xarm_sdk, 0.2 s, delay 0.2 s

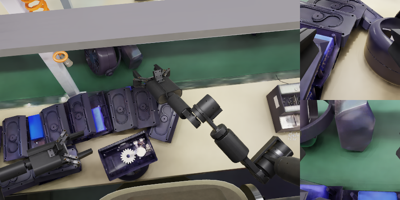R 566 6 129, 79 38 -49, 30 -92 -23, 78. L 303 245 118, 33 -90 -28, -92 -38 13, 65. Camera 60 37 1232, 32 -3 -95, -10 -99 0
right.set_servo_cartesian([566.1, 5.9, 128.5, -154.3, -57.2, -4.0])
right.set_gripper_position(850)
left.set_servo_cartesian([303.5, 244.6, 117.8, 155.2, -72.3, -43.9])
left.set_gripper_position(711)

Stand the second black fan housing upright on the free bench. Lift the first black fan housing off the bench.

right.set_servo_cartesian([565.2, 6.5, 128.9, -154.0, -57.2, -4.2])
left.set_servo_cartesian([214.2, 235.1, 109.4, 177.2, -78.6, -69.2])
left.set_gripper_position(706)
